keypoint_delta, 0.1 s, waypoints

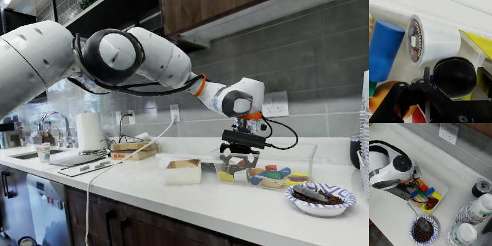R 169 251 799, -20 95 22, -91 -27 32, 66. Camera 279, -1 6 100, 100 10 0

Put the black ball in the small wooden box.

R500500500464490513536510487
